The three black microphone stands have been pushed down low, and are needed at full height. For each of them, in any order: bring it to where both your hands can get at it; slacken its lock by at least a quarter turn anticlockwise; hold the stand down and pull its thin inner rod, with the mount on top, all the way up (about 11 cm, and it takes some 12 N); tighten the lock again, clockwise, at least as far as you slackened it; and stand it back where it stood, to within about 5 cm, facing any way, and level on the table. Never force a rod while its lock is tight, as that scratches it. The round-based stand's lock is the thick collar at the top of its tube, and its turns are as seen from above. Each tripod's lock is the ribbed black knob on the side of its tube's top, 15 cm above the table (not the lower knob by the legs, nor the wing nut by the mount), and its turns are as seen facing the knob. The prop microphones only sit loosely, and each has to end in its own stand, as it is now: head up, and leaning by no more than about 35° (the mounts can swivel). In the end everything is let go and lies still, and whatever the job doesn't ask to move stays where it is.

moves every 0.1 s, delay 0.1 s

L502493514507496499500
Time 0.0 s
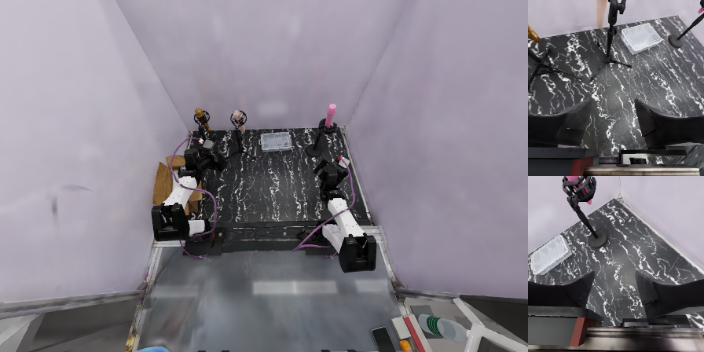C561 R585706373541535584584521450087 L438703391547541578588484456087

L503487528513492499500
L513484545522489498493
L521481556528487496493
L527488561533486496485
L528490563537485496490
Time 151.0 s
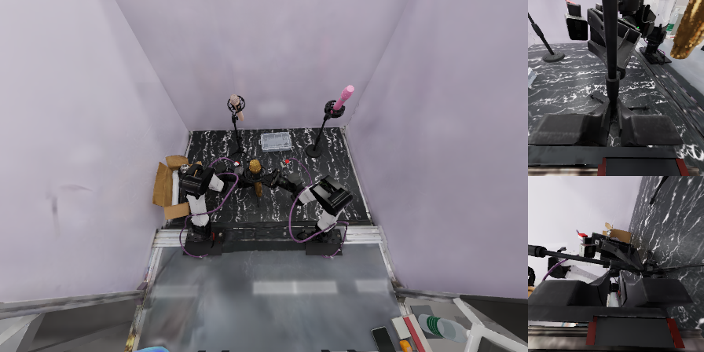C561 R491708361413503549514598517022 L489721362599500484484499401013

R500491502455499530490 L498518495488497504490
R500492502456500529490 L499518495488498504490
R500496501466500523490 L499518495489498504490
R500499500475501517490 L499518494489498504490
R501498501485501511490 L499518494489499504490
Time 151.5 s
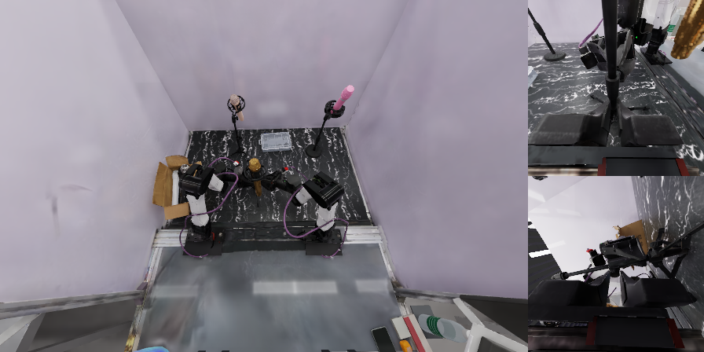C561 R490709362412504548487594468022 L489721363599500486486498401013

R502497501492502507490 L499518493489499504490
R502497501496502505530 L499518493489499504490
R502497501498502504530 L499518493489499504490
R502497501499502503528 L499518493489499504490
R501497501 L499518494488499504490
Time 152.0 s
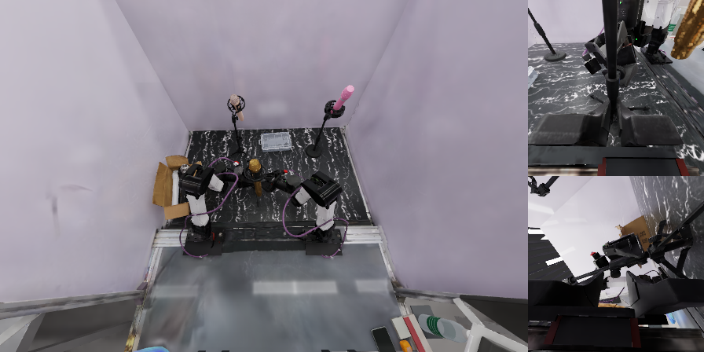C561 R490710362412504548481589458049 L489721363599500486486499401013

R501497500 L499517494488499504490
R501497500 L499517494488499504490
R500498499 L499517494488499504490
L499517494488499504490
L499517494488499504490
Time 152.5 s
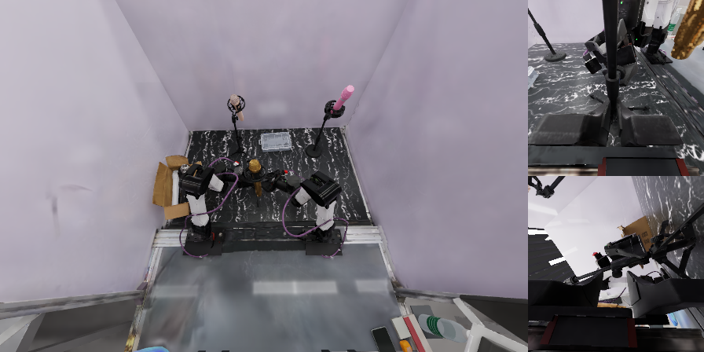C561 R491709362413502549479589459050 L489721363599500486486499401013

L499517494488499504490
L499517494488499504490
L499517494488499504490
L499517494488499504490
L499517494488499504490
L499517494488499504490
R509501492501498499500 L499507496494499502490
R517502484503497498500 L500496499501500500490
R531501475509496493500 L500492500
R540493471516495490500 L500489501503500500490
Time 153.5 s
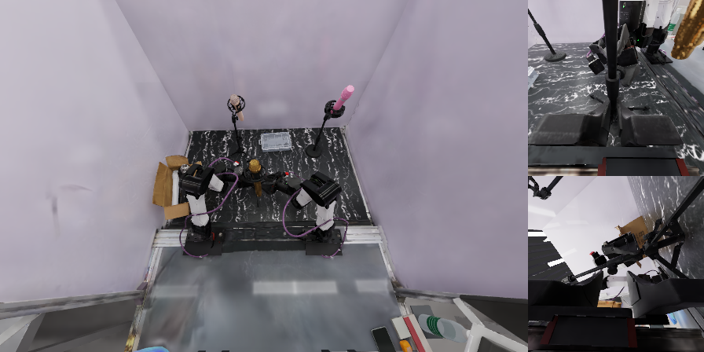C561 R493712359413506549481588457050 L489721363599500486486499401013

R544480473523495490500 L500479502501499500490
R542479474524495489500 L501469504499497500490
R532483479519497491500 L497457511501489500490
R525488484514498493500 L493446520505481499490
R513496490507498495500 L484448529507469498490
